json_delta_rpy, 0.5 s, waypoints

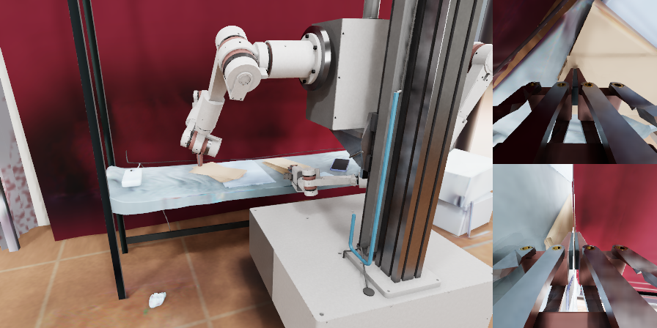R 397 35 38, 98 -18 -11, 11 -2 99, 2. L 599 415 34, 1 0 -100, -60 -80 0, 0. Camera -807 569 530, 91 -25 -34, -26 -97 0

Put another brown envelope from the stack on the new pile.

{"right": {"position": {"x": 1.4, "y": -0.5, "z": 5.6}, "rotation": {"roll": 0.3, "pitch": 2.3, "yaw": 0.1}, "grip": 0.20}, "left": {"position": {"x": 5.0, "y": 3.3, "z": 7.0}, "rotation": {"roll": 0.1, "pitch": 0.4, "yaw": 0.1}}}
